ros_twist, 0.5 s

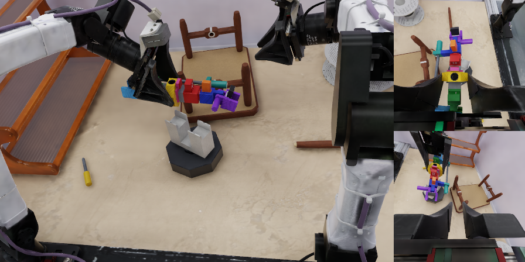R 383 -169 254, 20 96 -20, 96 -15 24, 26. L 324 18 198, -10 -85 -52, -100 9 3, 60. Camera -250 -196 701, 65 21 -73, 14 -98 -16

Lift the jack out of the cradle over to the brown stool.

right_twist: {linear: {x: 0.000, y: 0.000, z: 0.000}, angular: {x: 0.00, y: 0.00, z: 0.00}}
right_gripper: {position: 0.026}
left_twist: {linear: {x: 0.070, y: 0.013, z: 0.016}, angular: {x: 0.03, y: -0.04, z: 0.70}}
left_gripper: {position: 0.046}
